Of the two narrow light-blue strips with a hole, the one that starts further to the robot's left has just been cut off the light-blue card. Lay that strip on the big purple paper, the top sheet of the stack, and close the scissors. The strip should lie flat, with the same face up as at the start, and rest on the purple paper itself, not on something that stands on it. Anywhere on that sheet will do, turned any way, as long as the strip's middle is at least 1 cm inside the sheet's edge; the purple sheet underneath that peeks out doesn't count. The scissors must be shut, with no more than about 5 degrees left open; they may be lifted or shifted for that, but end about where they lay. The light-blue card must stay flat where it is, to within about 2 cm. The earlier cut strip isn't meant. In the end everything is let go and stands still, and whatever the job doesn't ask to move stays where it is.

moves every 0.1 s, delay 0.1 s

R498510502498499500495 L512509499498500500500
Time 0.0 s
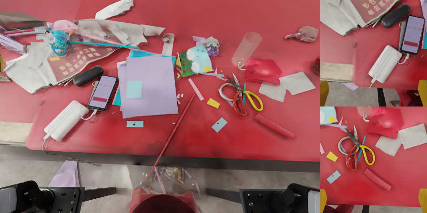C564 R598563305501588548600498500093 L399566305499591542600500503093

R496519504495498500495 L524519499496500500500
R495527506494498499500 L533526498495500500500
R495520507496498499500 L523516499498498500500
R495520509496498499500 L520511499500495501500
R496521511496498498500 L523512500501495501500
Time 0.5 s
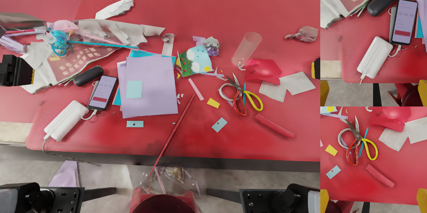C564 R596571305499591541600499503089 L410576304502594533600498498093

R495527511495498498500 L529519499499495501500
R496522509496498499500 L522514499499495501500
R497521509496499499492 L520513501499494501494
R496521510496499498492 L522516502499494501494
R494527510494498498495 L529524501497496501500
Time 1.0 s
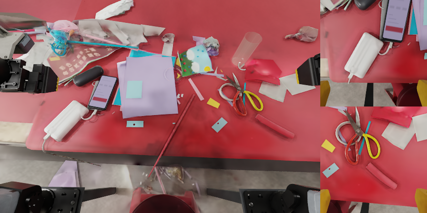C564 R594580308499594535600499506082 L422583303502596529600499497088

R495523508495498499500 L522521502497496501500
R497523508495499499495 L522522504496495501500
R496523508495499498495 L524523504496494501500
R494527508494498498500 L530528502495495501500
R495523506495498498500 L524523501496496501500
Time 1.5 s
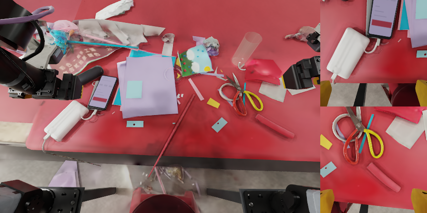C564 R592590310498596527600499510077 L434593302502598522600499497088

R496523506495499499500 L523522502496495501500
R496524507495498498500 L525523502496495502500
R494529508493498498500 L531528501495496502500
R495525506494498499500 L523524501496497502500
R495524505494498499492 L522524501496496502494
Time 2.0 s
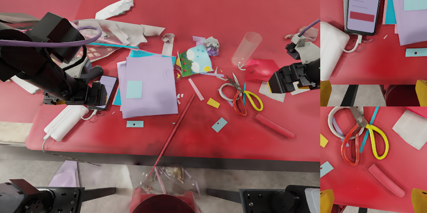C564 R590600312498598519599499513077 L446602302501599515600500497088

R496524505494498498492 L525524501496496501494
R494529506493498498495 L532529499494497501500
R495525504493498498500 L525523499495497501500
R495525503493498499495 L526522500495497500500
R495525503493498498495 L529521500495497499500
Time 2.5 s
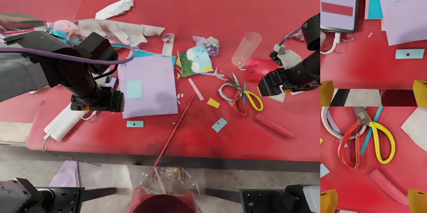C564 R588609315498599512599500515068 L455612302499600509600502498082

R494529504492498498500 L535524500494497499500
R494526502493498498500 L532518501495498499500
R496523501493498499500 L529513502496497497500
R497518500494499499500 L526509502497497497500
R497517500494499499500 L524509500496497497500
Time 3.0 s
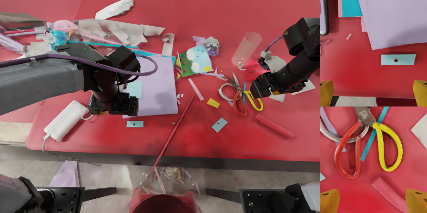C564 R587617317499600505598500518065 L465620302497600504600503498082

R496515500495498498500 L522509499496498498500
R496512500496498498500 L519507499496498498500
R497510499496499498500 L516505499497498498500
R498510498496499499500 L515504499497498498500
R499510498496499499500 L514504499497499499500
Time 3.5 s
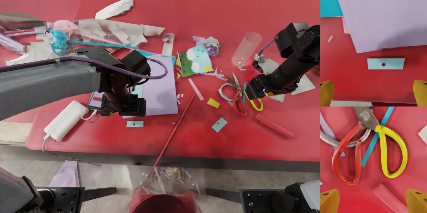C564 R586621318499600503598501519065 L470624302498600502600502498082

R498509498496499499500 L514505499496499499500
R498509498495499499500 L514505499496499499500
R498508497496499499500 L511504498497499499500
R498506498496499499500 L509501498497499499500
R498503498497499499500 L507499498498498499500
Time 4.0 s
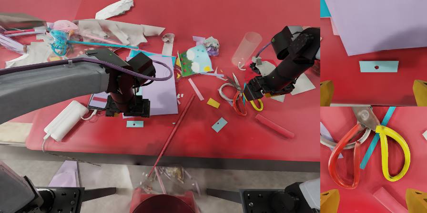C564 R586624318499600501598501519065 L473626302498600501600502498082

R498502497497499499500 L506499498498498499500
R498502498 L505500498497499499500
R498501498 L505500498
R499501498 L504500498
R500499498 L501500497
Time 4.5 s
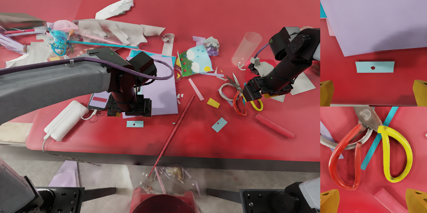C564 R585625318499600499598501520065 L474626302500600500600500499082

R500497498 L499500496
R500498498 L498500496
R500499497 L497500496
R500500496 L498500497
R500500497 L498500498
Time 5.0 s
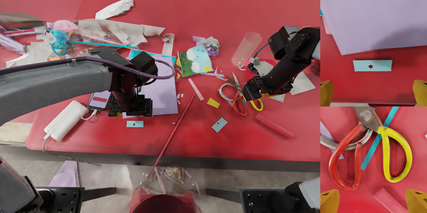C564 R585624318500600499598500520065 L474626302500600498600500499082

hold
hold
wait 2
R500508501 L500510499
R499516502500498500500 L500519497
R499524503 L500528496
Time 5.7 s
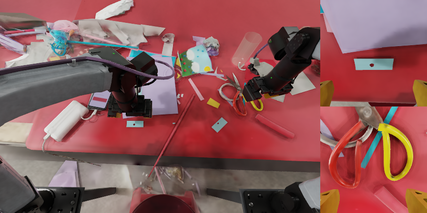C564 R585625317500600498598501520065 L474626301499600498600501499082

R498530504501497500500 L500535495
R499530503502497500500 L501534498
R499526504503498500500 L503529501
R500521505503498500500 L504522503503500498500
R500518506503498500500 L503518503503500498500
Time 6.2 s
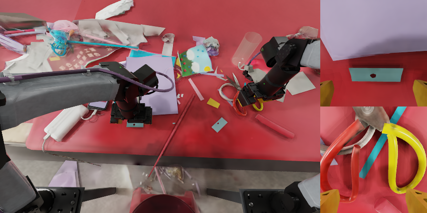C564 R585633317500600496598501520065 L474636299498600496600502499082

R500517505503498500500 L502516502
R500516503503498500500 L500515502
R500514502 L500512501
R500513502 L499510500
R500511502 L499508500
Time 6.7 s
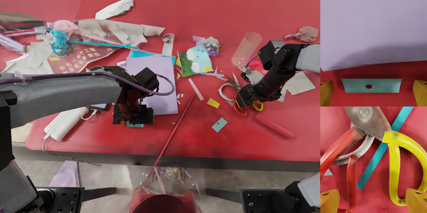C564 R585636318500600498598501521065 L475639300499600498600501499082

R500509501 L498508499
R500508500501498500495 L498508499501500500495
R500508500501498500495 L498508499501500500495
R500506500500498500494 L498506500501500500494
R500504500500498500494 L499504500501500500494
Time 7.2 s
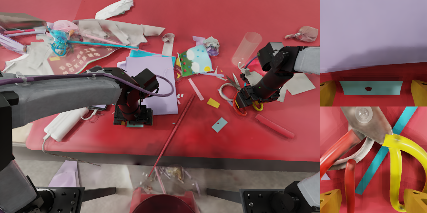C564 R585638318500600498598501521060 L475639300499600498600500499077

R500501501501499500494 L498504499500500501494
R500500500501500500494 L497504499500500501494
R500499500500500500494 L497504499500500501494
R500498500500500500494 L497504499500500501494
R500498500500500500494 L497504499500500501494
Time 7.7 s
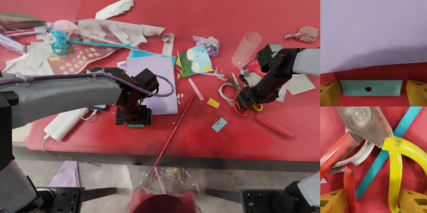C564 R585639318500600498597500522049 L475640300500600498600500499066

R500498500500500500494 L496504498500500501494
R500498500500500500494 L496504498499500501494
R500498500500500500494 L496504498499500501495
R500498500500500500494 L497504498499500501495
R500498500500500500494 L497504498499500501507
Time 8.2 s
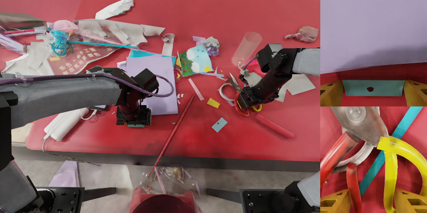C564 R585639318500600498597500522039 L475640300500600498600500499062

R500498500500500500494 L496504498
R500498500500500500494 L497504498
R500498500500500500494 L497504498
R500499500500500500494 L497504498
R499499500500500500494 L497504498
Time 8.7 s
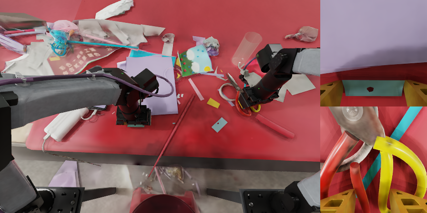C564 R585639318500600498597500522029 L475640300500600498600500499062

R499499500500500500494 L497504498
R499499500500500500494 L497504498
R500499500500500501494 L496504498
R500499500500500501494 L497504498
R500499500500500501494 L497504498
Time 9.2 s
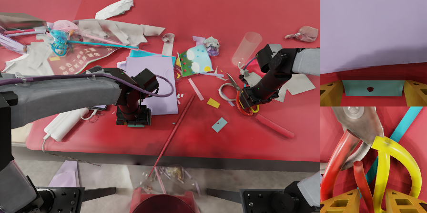C564 R585639318501600498597500523022 L475640300500600498600500499062

R500499500500500500495 L497504498
R500499500500500500507 L497504498
L496498498
L497492498
L497487498
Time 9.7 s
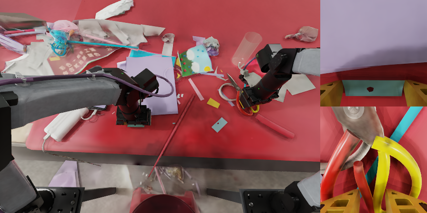C564 R585639318501600498597500523022 L475640300500600498600500499062

L498482499
L498479499
L498476499
L498473500
L500471502
L502468504
L503467505503500498500
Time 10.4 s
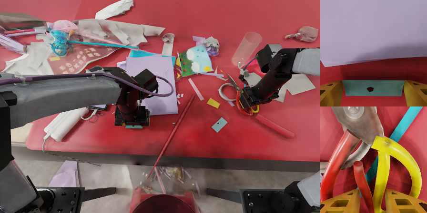C564 R585639318501600498597500523022 L473639298497600495600503499062

L503469505503501498500
L503471505503500497500
L504472506504500497500
L504473506504501497500
L504473506504501497500
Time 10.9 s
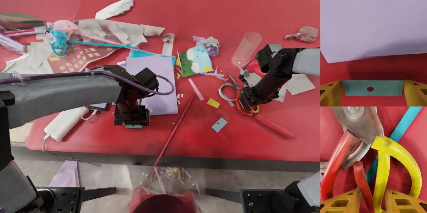C564 R585639318501600498597500523022 L473638298497600495600503499062

L504473506504501497500
L504476506504500497500
L502485503
L499496500
L497503499
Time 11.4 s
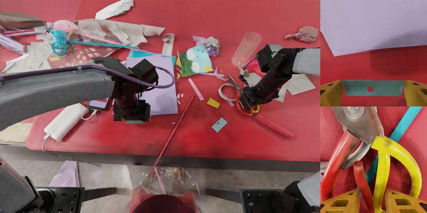C564 R585639318501600498597500523022 L475630300501600499600499499062

L498503500
L499503501
L499503501
L499503501
L499503501
L499503501
L499503501
L500503500
L500503500
R500499501501500500514 L510502511501500500500
R500499501501500500507 L521502522503500500500
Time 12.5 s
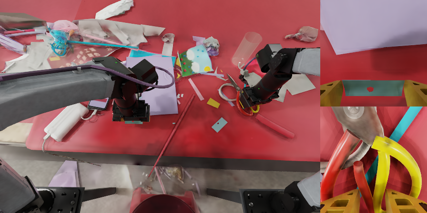C564 R585639318501600498597500523026 L475630300500600499600500499062

L523502524
L524502525503500501500
L524502524503500502500
L521502520
R500496501 L522504521502500502500
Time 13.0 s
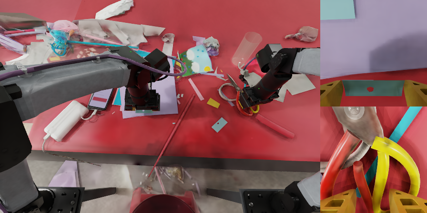C564 R585639318501600498597500523030 L486629312502600506600498498062

R500493501 L522504522502500503500
R500493500 L519505519502499503500
R500488499 L516513515
R500484497 L510522509500499503500
R500475496 L507525506499499503500
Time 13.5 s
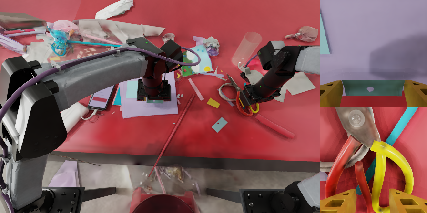C564 R585636319501600501597499523030 L493630320502599510600498498062

R500469494497500500500 L504524502
R500462492496500500518 L504517502
R500458490495501500518 L505512502
R500459488494500500536 L506510503
R501462486494500500526 L505509502
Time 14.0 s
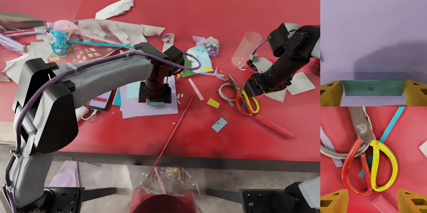C564 R585620322500600505597499523059 L493635321499600508600501498062

R501469484493500500533 L504510501501499499514
R501475484493500500520 L504510501500499499514
R501486486493501500511 L504502500500499500513
R501495487494501500500 L502495499500499500505
R501500489494501500500 L502479499500499500510
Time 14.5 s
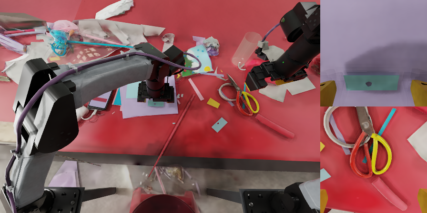C564 R585610321501600502597499523091 L494635321500600509600501498079

R501501491495501500500 L502464500500499500508
R501501493496501500500 L501455500
R501501495497501500500 L498458497499500501506
R501501496 L494467493497500503506
R500501497 L492473491497500503500
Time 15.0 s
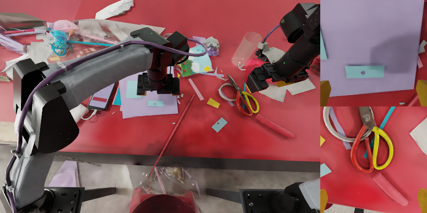C564 R585610319501600500597500523091 L497623323502599512600498498092

R500501499 L493478492497500503500
L493484493497500503500
L494485494498500503500
R500502500 L496488495498500502500
R500502500 L495490495497500503500
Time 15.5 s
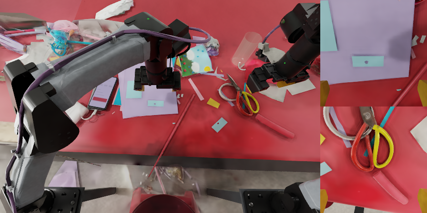C564 R585610319501600499597500523091 L496615323502599511600498498092

R500502500 L496491495497500502500
R500502500 L496492495498500502500
R500502500 L495495494497500503500
R500502500 L496496495498500502500
R500502500 L498497497
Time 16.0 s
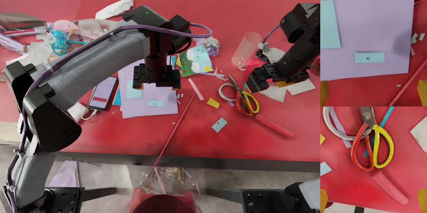C564 R585610319501600499597500523091 L496613322501599511600499498092

R500502500 L497499496
R500502500 L497499496
R500502500 L497499496
R500502500 L498499497
R500502500 L499499498
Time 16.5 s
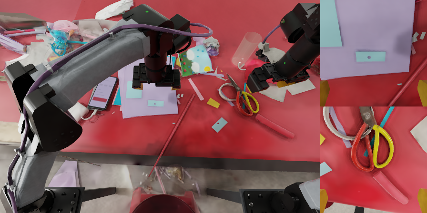C564 R585610319501600499597500522091 L495613322500600510600500498092

R500502500
hold
R500502500
hold
hold
